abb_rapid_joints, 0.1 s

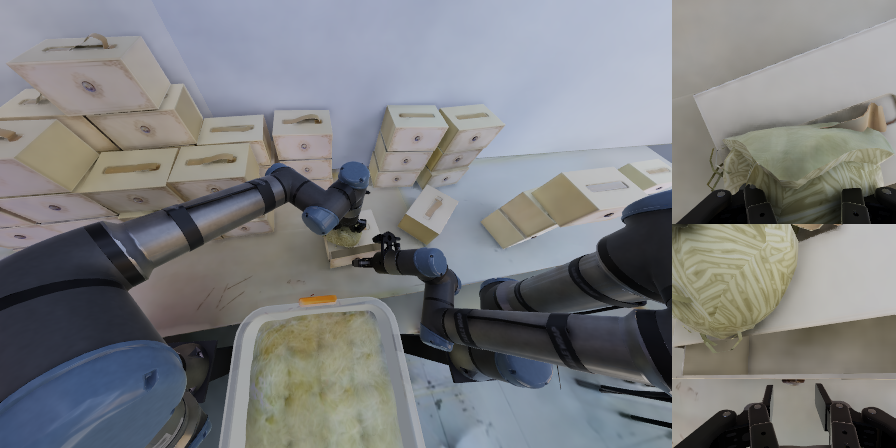R joints -22 -100 -147 10 86 61, 317 -114 68, 28 48 -83, 15 -88 -46, 42. L joints -131 -118 -84 -68 90 -31, 414 -57 143, 0 0 -100, -17 -99 0, 50. Camera 89 17 785, 49 -6 -87, -5 -100 4
T_ROB_R: MoveAbsJ [-22.5,-99.6,-147.4,10.4,85.8,61.2], vmax, fine, tool0;
T_ROB_R: g_MoveTo 41.8;
T_ROB_L: MoveAbsJ [-130.8,-117.6,-84.1,-68.4,90.2,-31.3], vmax, fine, tool0;
T_ROB_L: g_MoveTo 50.1;

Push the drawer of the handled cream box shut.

T_ROB_R: MoveAbsJ [-23.2,-100.0,-146.8,10.3,86.2,60.7], vmax, fine, tool0;
T_ROB_R: g_MoveTo 42.2;
T_ROB_L: g_MoveTo 10.2;
